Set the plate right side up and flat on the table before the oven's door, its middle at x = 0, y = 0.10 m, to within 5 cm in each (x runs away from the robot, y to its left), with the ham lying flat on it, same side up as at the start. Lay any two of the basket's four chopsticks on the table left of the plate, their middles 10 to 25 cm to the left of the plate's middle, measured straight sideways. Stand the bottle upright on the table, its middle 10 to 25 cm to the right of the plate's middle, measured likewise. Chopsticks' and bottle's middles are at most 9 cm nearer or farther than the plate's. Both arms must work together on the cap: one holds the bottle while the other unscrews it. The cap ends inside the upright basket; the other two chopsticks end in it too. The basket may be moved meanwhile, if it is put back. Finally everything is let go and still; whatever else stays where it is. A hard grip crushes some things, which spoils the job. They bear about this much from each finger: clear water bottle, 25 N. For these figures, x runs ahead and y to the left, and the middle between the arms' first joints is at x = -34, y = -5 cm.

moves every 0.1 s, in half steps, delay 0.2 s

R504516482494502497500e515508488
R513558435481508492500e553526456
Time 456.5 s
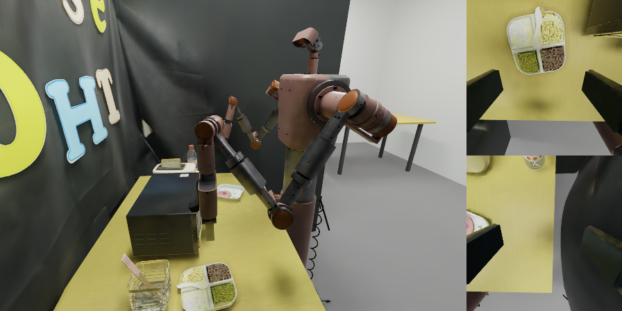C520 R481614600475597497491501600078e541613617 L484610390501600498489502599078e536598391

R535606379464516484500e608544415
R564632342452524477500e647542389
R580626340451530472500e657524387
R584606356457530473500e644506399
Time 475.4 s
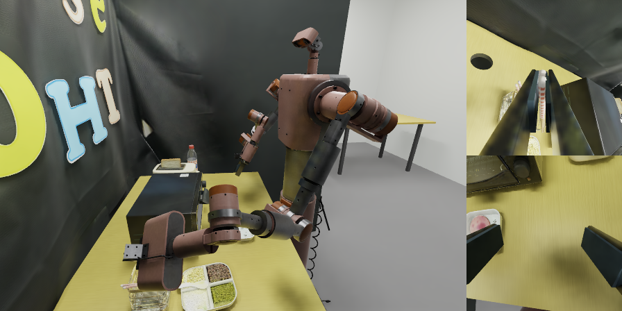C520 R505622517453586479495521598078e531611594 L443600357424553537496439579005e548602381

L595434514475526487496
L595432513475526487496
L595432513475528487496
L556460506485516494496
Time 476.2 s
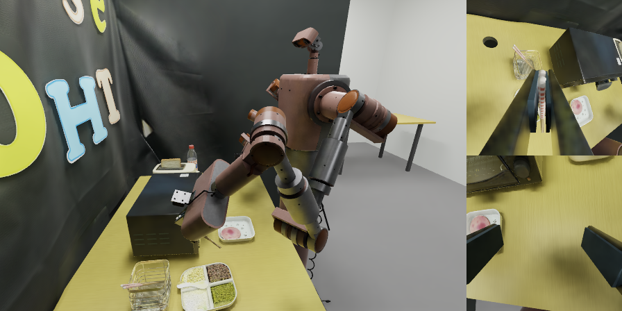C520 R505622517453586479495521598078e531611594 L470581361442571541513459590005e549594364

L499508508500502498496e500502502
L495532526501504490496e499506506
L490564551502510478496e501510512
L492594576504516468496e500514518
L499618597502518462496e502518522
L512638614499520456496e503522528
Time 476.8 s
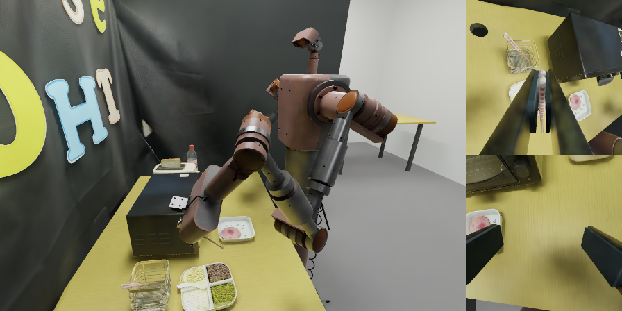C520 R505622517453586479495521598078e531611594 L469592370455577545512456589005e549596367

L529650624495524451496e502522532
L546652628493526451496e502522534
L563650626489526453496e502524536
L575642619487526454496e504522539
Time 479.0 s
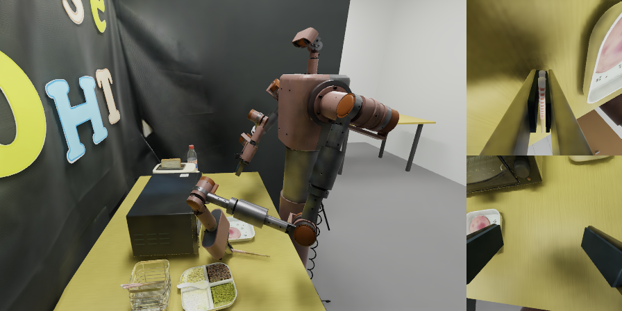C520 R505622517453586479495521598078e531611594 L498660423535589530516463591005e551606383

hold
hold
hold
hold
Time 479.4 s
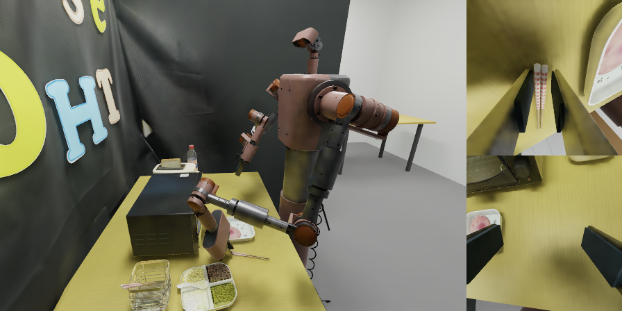C520 R505622517453586479495521598078e531611594 L498661423534589530516463591017e552606383

L500470500500500500505
L500440500500500500505
L510416523501516506528
L521406545501532512527
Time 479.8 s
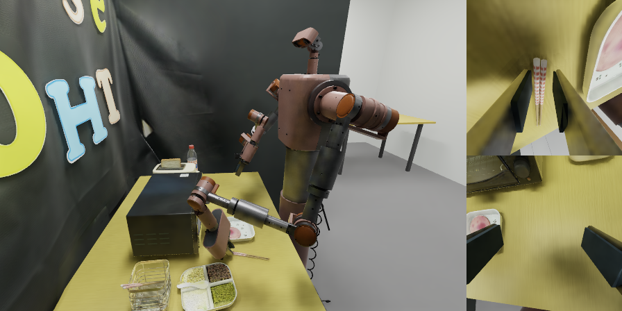C520 R505622517453586479495521598078e531611594 L499656423535589530515463592021e551606383

L528400557500538516509
L528400555500536516500
L516440534501522508500
L503482512502508502500
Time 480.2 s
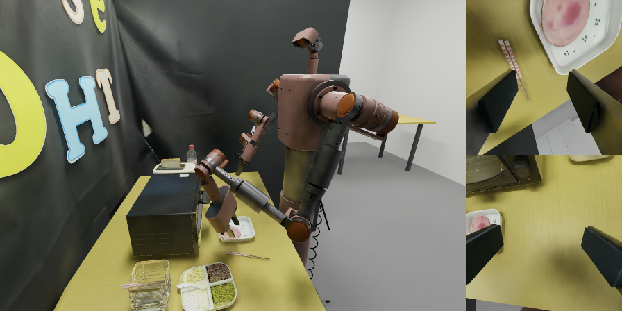C520 R505622517453586479495521598078e531611594 L504636432533592522539466586048e547604386

hold
hold
hold
hold
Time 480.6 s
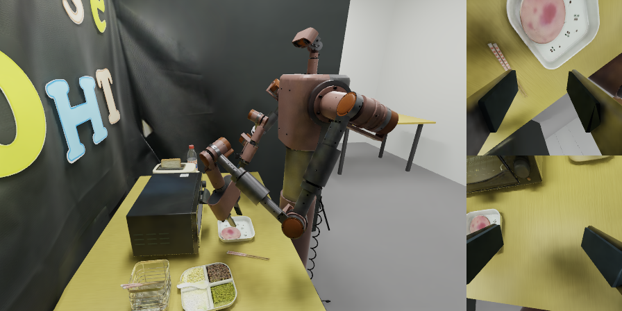C520 R505622517453586479495521598078e530611595 L504633434532592522543465584048e545604388

R485508508504504502500e496498504
R444526536511520509500e488496519
R393548577518540518500e479492540
R352558620527554529500e474488557
R329552660534560540500e470484569
R325534686537560548500e472480575
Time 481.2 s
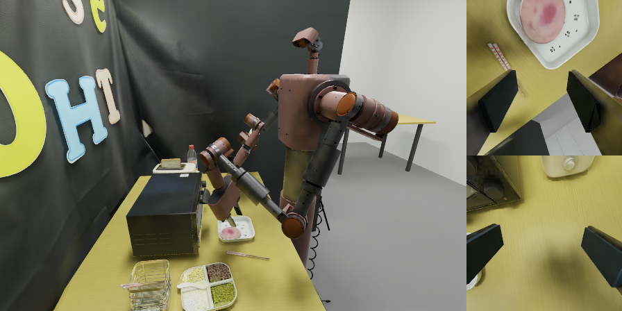C520 R486630531441581502518511598078e527609602 L504633434532592522543465584048e545604388

R340512696537552550500e474478574
R367490683535542548500e478478568
R403480646530530540500e484480553
R444482592519516524500e490488533
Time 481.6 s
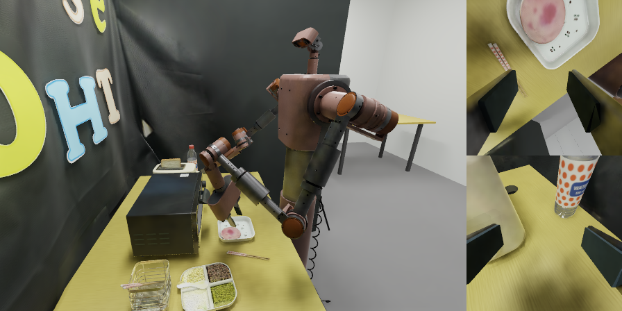C520 R453633569426551544552501585078e523606614 L504633434532592522543465584048e545604388

R478492538509506509500e496494514
R495498508
hold
hold
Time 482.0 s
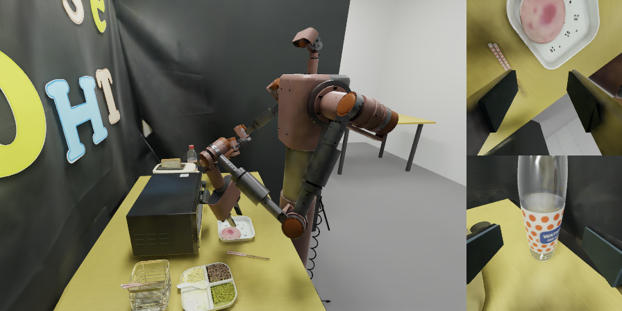C520 R446631580425539554558499581078e521604620 L504633434532592522543465584048e545604388

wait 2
R491504507
R481508512
R476510515e528518501
R478512518498500502500e538524500
R488512515
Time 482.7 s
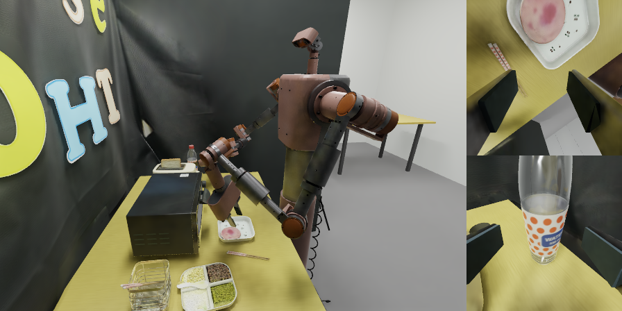C520 R442631581424537553557500582078e522604620 L504633434532592522543465584048e545604388

R487508511500502500495
R482510514500502500495e523514494
R478512516500500500494e529516495
R480514518498500500494
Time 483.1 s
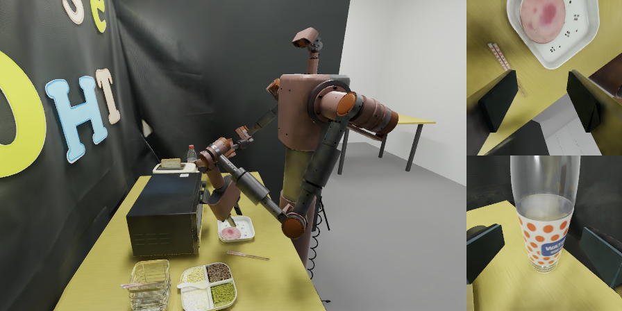C520 R438633584424537554558501581074e526607620 L504633434532592522543465584048e545604388

R480512518500500498495
R480510518
R480510516e512506497
R482508514e515510496
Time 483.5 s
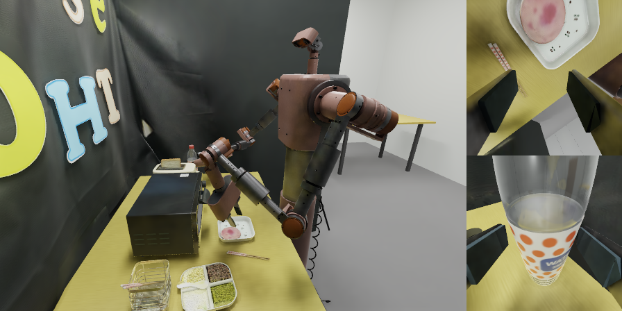C520 R435636587424538553558500582068e529608621 L504633434532592522543465584048e545604388

R493506507498502500495
R500502502500500500495
R500500500500500500494
R500502500500500500494
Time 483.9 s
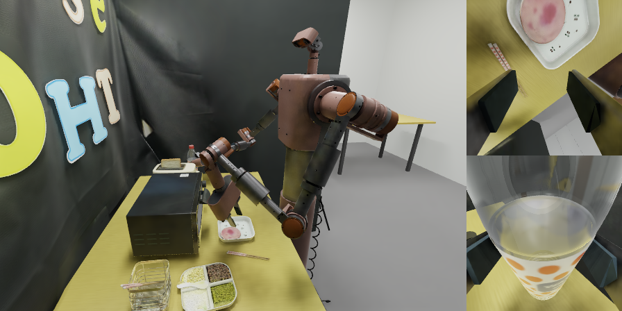C520 R432637589425538554558501581064e530609620 L504633434532592522543465584048e545604388

R500500500500500500494
R500500500500500500494
R500500500500500500494
R500500500500500500495
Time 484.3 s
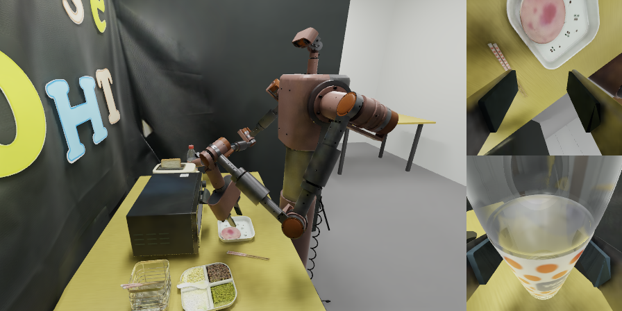C520 R432637589424538554558501581058e530609620 L504633434532592522543465584048e545604388

R500500500500500500507
R500456500
R500410500
R498434498
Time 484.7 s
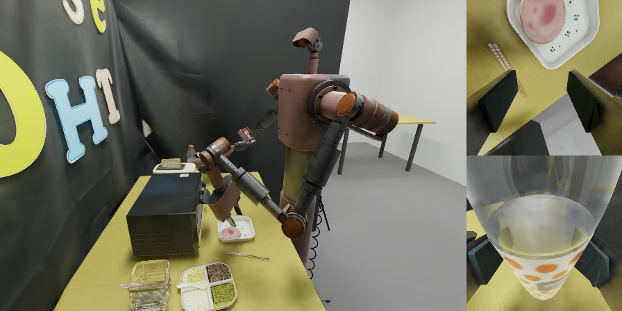C520 R433635589425539553558499582058e529608621 L504633434532592522543465584048e545604388

R498476500
hold
hold
hold
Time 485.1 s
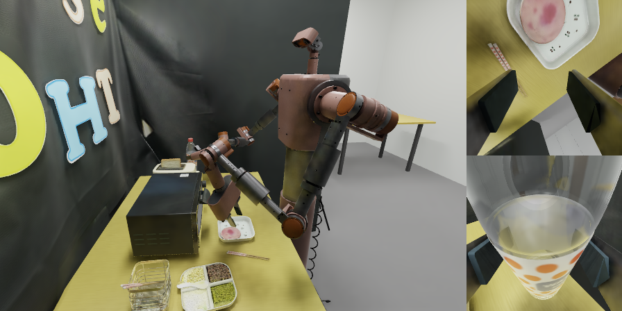C520 R432625589424538553558501582058e527607621 L504633434532592522543465584048e545604388

hold
hold
hold
hold
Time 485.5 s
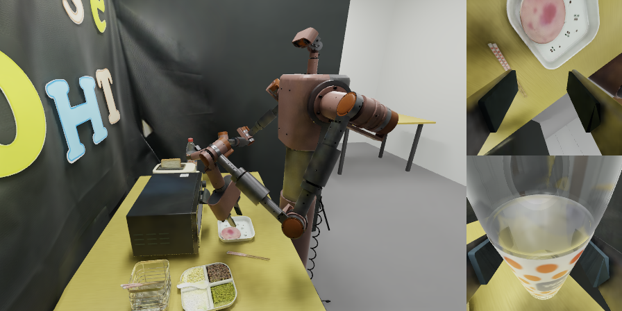C520 R432625589424538553558501582058e527607621 L504633434532592522543465584048e545604388

R534472480500494500500
R569444459500486500500
R582432449498484502500
R584432449498484502500
R584432449498484502500
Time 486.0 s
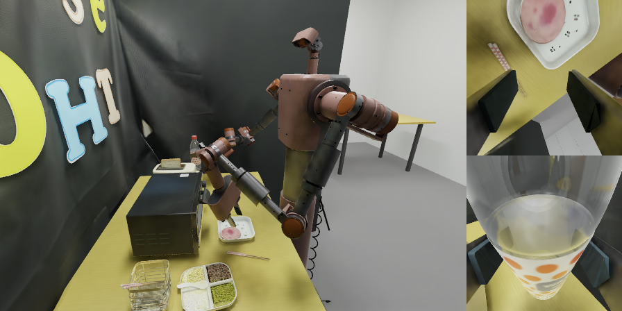C520 R443617583421538548552501585058e529608622 L504633434532592522543465584048e545604388

R584432447498482500500
R584430447500482500500
R584430447498484502500
R548458467498490502500e506508466
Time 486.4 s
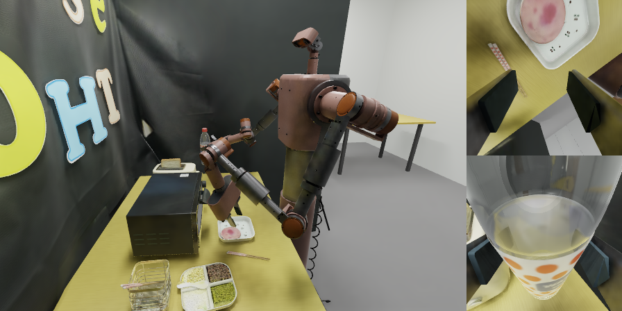C520 R461603573416538538541499591058e530609619 L504633434532592522543465584048e545604388

R513486487e509508487
hold
hold
hold
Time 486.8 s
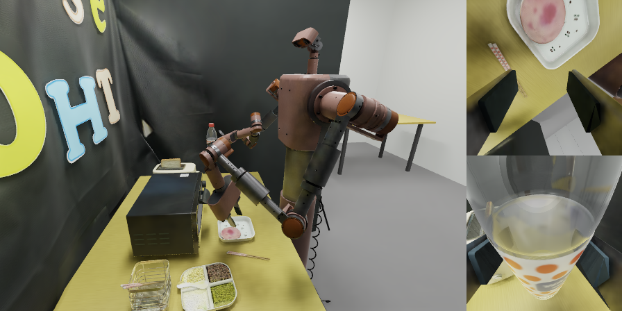C520 R467598568414538534537501593058e530610614 L504633434532592522543465584048e545604388

hold
R498502496e502502498
R494506481502492500500e506504499
R488514460506482499500e514506502
R484524440508474499500e520510500
R486534422508468499500e524512499
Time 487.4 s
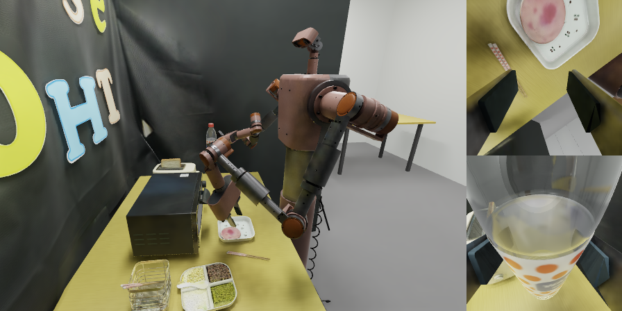C520 R465598565412537530532499595058e532611614 L504633434532592522543465584048e545604388

R490542406508462497500e530514499
R498552391508458497500e534516498
R509558380506456497500e537516496
R522566372507452495500e541516496
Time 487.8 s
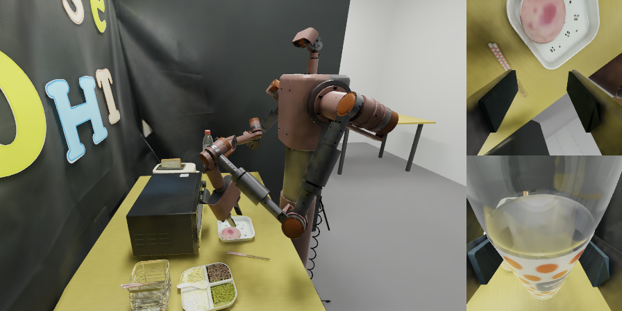C520 R463606546407536508506493600058e537614615 L504633434532592522543465584048e545604388

R535568369503450494500e542516499
R548568371500452496500e542514501
R560566376498454496500e542512499
R569560381494454495500e540512500
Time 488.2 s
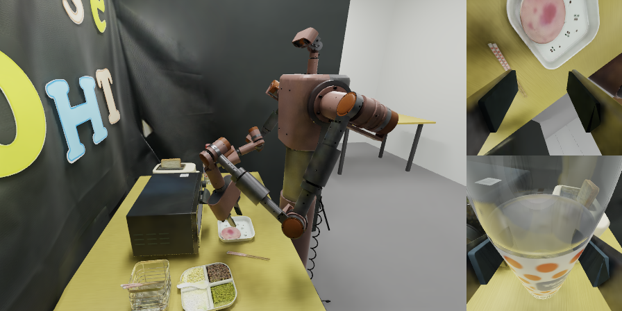C520 R469619519411538477471490595058e545616614 L504633434532592522543465584048e545604388

R574552393492458495500e538510502
R572544409492464495500e536508500
R569536425490470497500e532508500
R559528440492476497500e526506499
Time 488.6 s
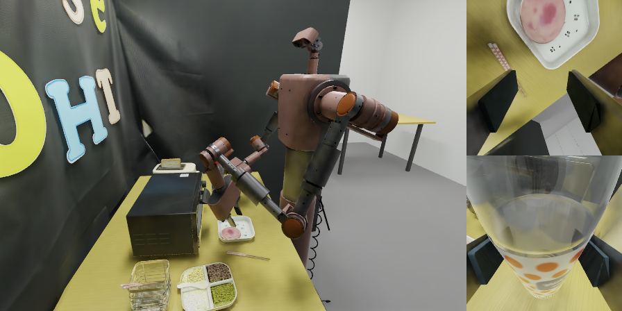C520 R483629496423539449443495582058e552618614 L504633434532592522543465584048e545604388

R545520457494482497500e518504498
R527510475496490498500e510502499
R511504491e504500498
hold
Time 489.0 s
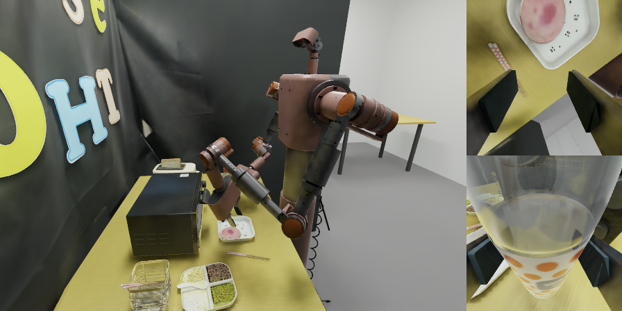C520 R492633487431537438433500574058e557619614 L504633434532592522543465584048e545604388

hold
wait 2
R500508500e506502499
R500524500e512502501
R500530500e512502501
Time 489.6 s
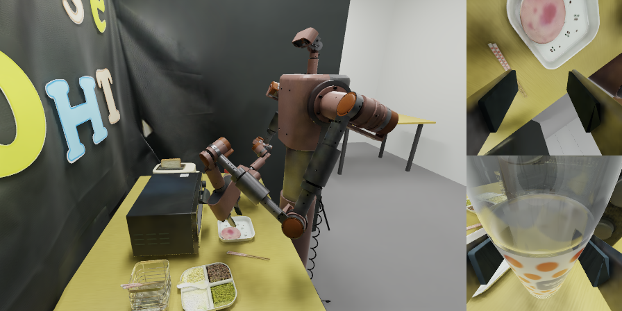C520 R493634487432538437432500574058e557619614 L504633434532592522543465584048e545604388

R500518500e506500501
R502506500
hold
hold
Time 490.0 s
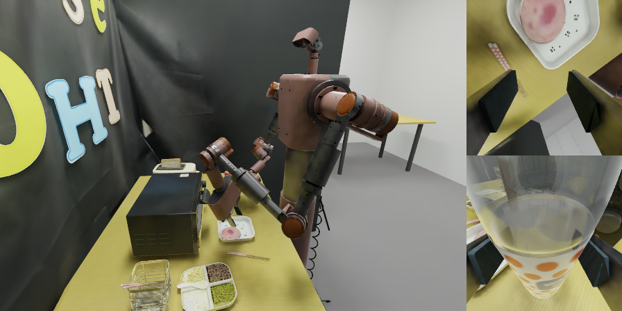C520 R493637487432538437432500574058e559620614 L504633434532592522543465584048e545604388

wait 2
L494494513502506504500e491496507
L480476552505526511500e465484526
L465452601508550519500e430464553
L458430642509570527500e405444576
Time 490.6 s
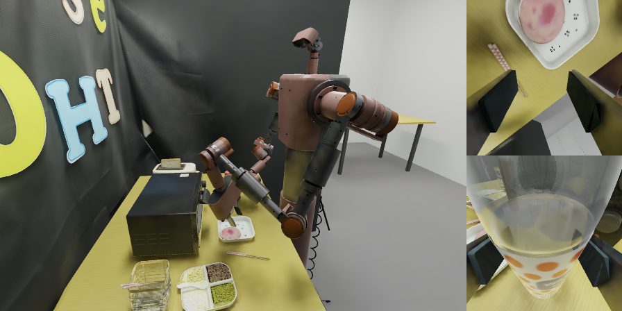C520 R493637487432538437432500574058e559620614 L503632437532593520550466580048e540601391

L462414663506582535500e395424591
L472406664502588538500e396408599
L483410651496586538500e409398599
L494422626490576535500e428402591
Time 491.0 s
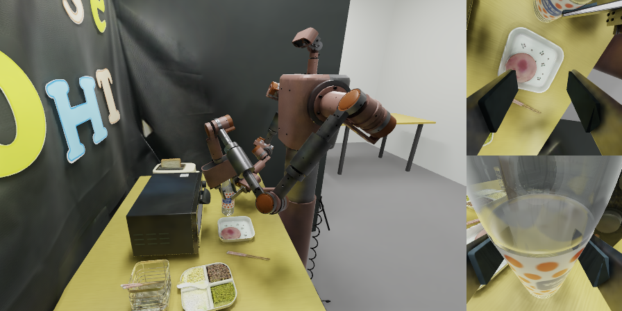C520 R493637487432538437432500574058e559620614 L496616468519598511591479536048e524589406

L500440595489560529500e450418573
L502464557492536519500e473446545
L502484522497514508500e490478519
L500496504
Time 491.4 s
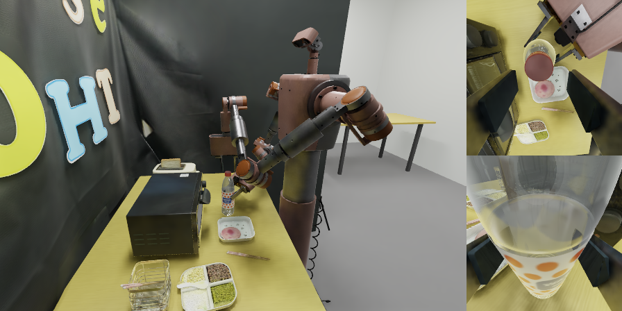C520 R493637487432538437432500574058e559620614 L495603489501600501600499494048e512574420

hold
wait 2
L498512500500500500495
L494524499498500500495
L494528497498500502495
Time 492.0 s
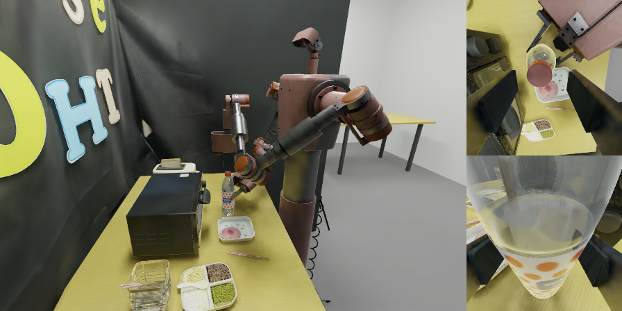C520 R493637487432538437432500574058e559620614 L495603489500600501600500493045e512573421

L496528498500500500492
L500528498500500500494
L500518500e513522506
L500506500500500500492e511516509
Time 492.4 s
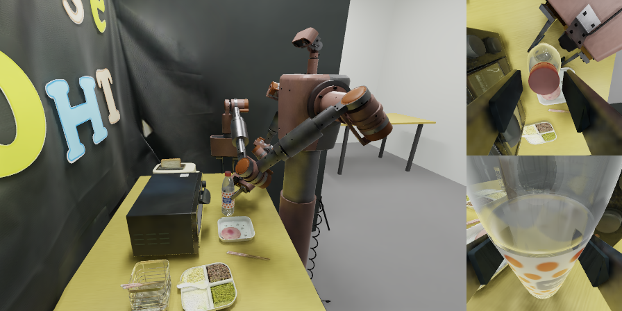C520 R493637487432538437432500574058e559620614 L494609489500600500600500493038e513574420

L502502500500498500495
L500500500500500500492
L500500500500500500492
L500500500500500500492
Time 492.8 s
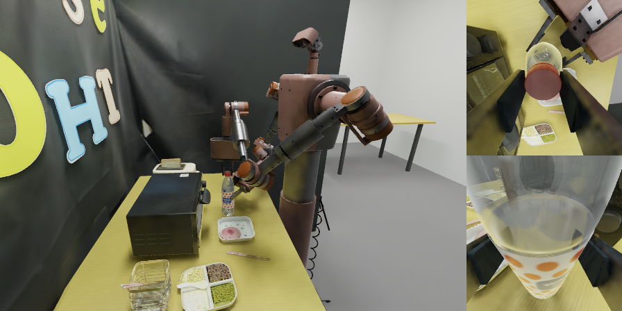C520 R493637487432538438433501574058e559620614 L494610488500600500600500493029e514577421

L500500500500500500495
L500500500500500500495
L500500500500452500506
L500500500500406500500
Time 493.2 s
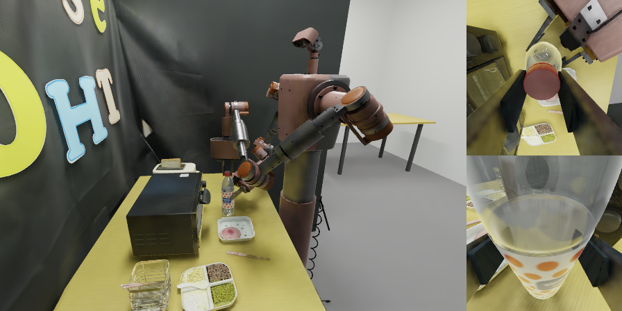C520 R493637487432537438433500574058e559620614 L494610488500600500600500493029e515578422

L502500502500394500500
L502500502502394500500
L502500502502392500500
L502500502500394500500e507506509
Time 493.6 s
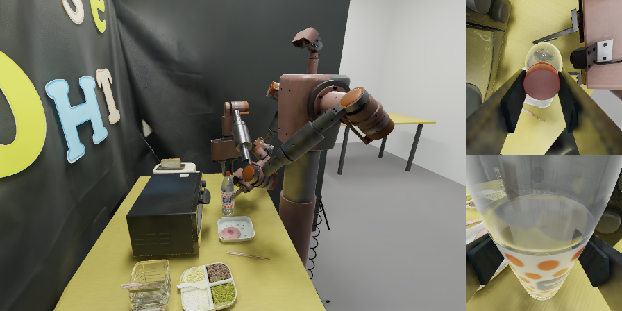C520 R493637487431537438433500574058e559620614 L494610488500600499577501564029e519582426

L500500502500396500500e498496498
L500500500500396500500
L500494502502426500500
L500488500500456500500
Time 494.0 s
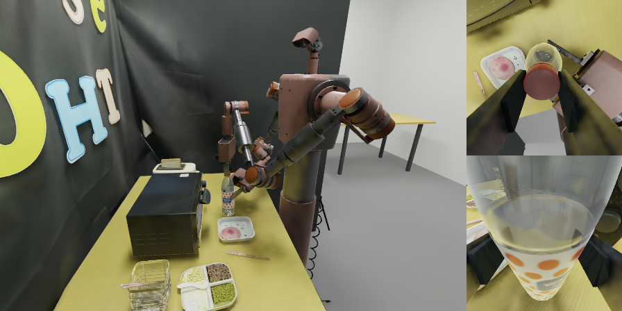C520 R493637487431538438433500574058e559620614 L494609489500600500506501600029e520584429

L500468500500480500500e477470491
L500450500
L482438462
L466434428e460452441
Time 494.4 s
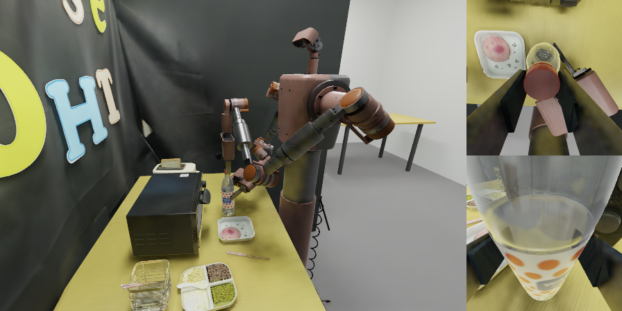C520 R493637487431537438433500574058e559620614 L494605488500600499486501599029e517580427

L459434413e456446423
L456432409
L458432409
L458434409
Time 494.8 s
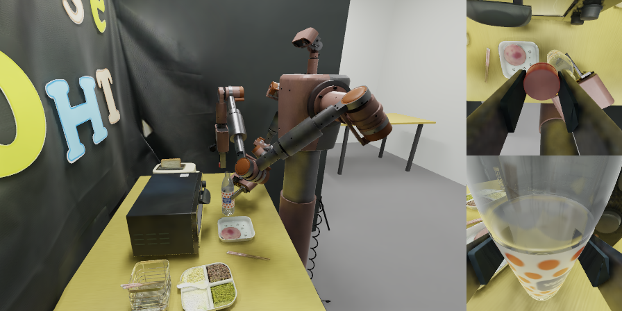C520 R493637487431537438433500574058e559620614 L487591473500600499486501599029e511571417

L476460447e482458446
L492486483e489474469
hold
hold
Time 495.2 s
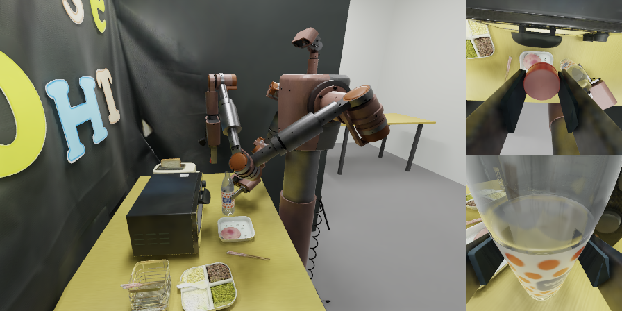C520 R493637487431537438433500574058e559620614 L481583461500600499486501599029e507564408

hold
L496504498e500500498
L479510486500500498500e502500486
L459520467502498496500e501500472
L439530447503498494500e505500456
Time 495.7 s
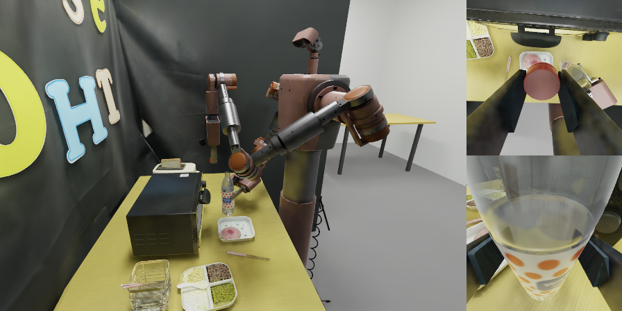C520 R493637487431537438433500574058e559620614 L480584460501600500487500599029e507564405

L422538425503498494500e506498446
L412544402e509496437
L407548379502494498500e512496429
L407552359e516494425
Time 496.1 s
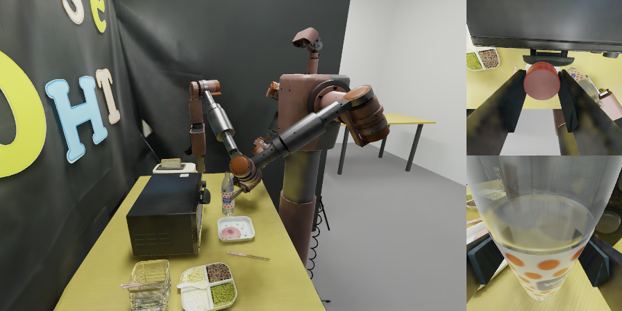C520 R493637487431537438433500574058e559620614 L465591447504600502488499599029e508563396

L413552341500496500500e518492426
L424550329500496502500e520490426
L437546322498496504500e522490428
L453542324e523490436
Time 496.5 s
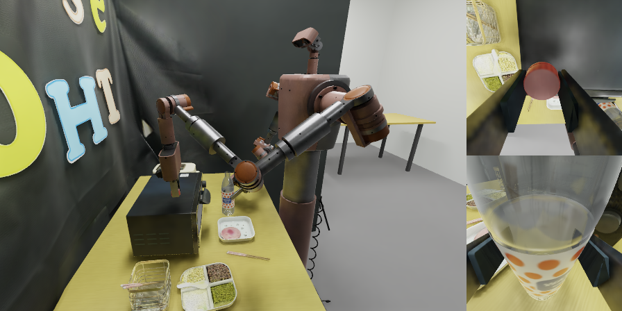C520 R493637487431537438433500574058e559620614 L447602416503600503489497599029e511562382

L467536339496498504500e522488444
L481528363e519490454
L492520394496498502500e514492467
L495512435e508494481
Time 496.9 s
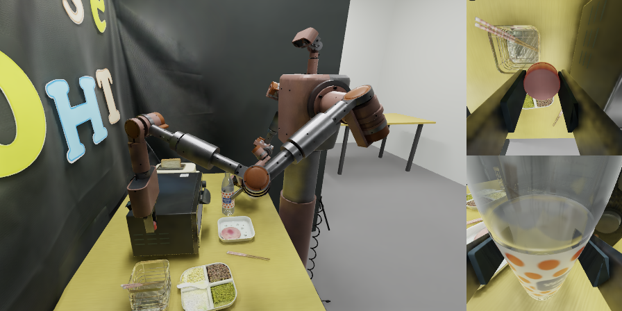C520 R493637487431537438433500574058e559620614 L440609384501600501489499599029e515560371

L499504474e503498492
L501500494
hold
hold
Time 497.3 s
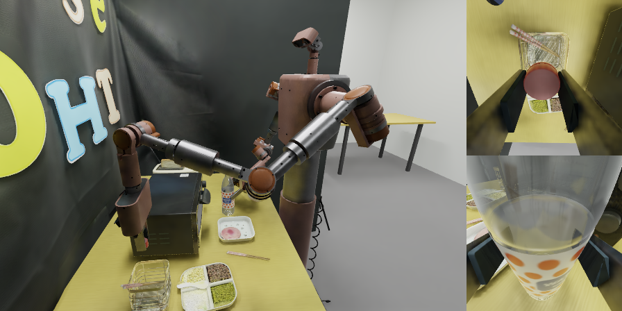C520 R493637487431537438433500574058e559620614 L439611376501600499488501599029e518561368

hold
L500554500e508526505
L510674505e531580513
L535768508e556620522
L549734507e554604520
L532612504e527548511
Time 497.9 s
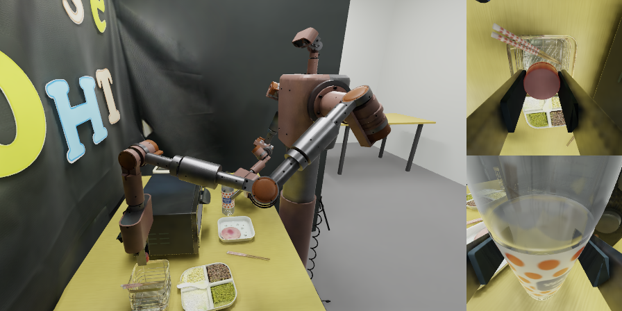C520 R493637487431537438433500574058e559620614 L440640376499600499488500599029e521569369

L508526501
hold
hold
hold
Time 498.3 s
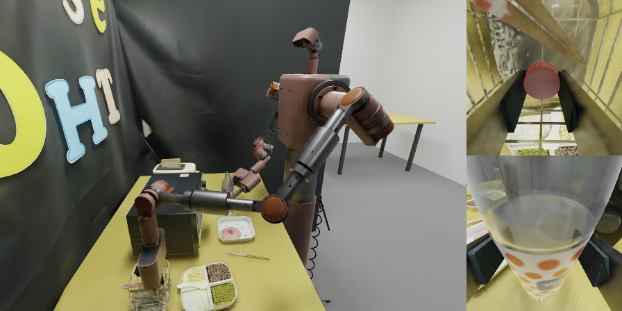C520 R493637487431537438433500574058e559620614 L445654377501600499488501599029e526579371

R500500500500500500518 L500500500500500500514
R500500500500500500518 L500500500500500500507
R500500500500500500506
hold
hold
